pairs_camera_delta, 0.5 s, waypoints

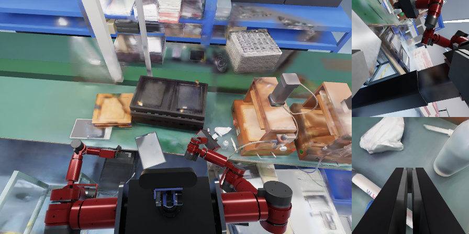R 262 159 1317, 55 9 83, 56 70 -45, 4. L -293 234 1186, 99 12 2, 4 -14 -99, 78. Camera 1253, 0 -54 -84

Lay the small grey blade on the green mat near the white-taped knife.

R: position x=+20 y=+2 z=+25 rotation rx=+2.3 ry=+3.7 rz=-1.4 grip=-4 | L: position x=+1 y=+0 z=+0 rotation rx=+0.5 ry=+0.2 rz=+0.4
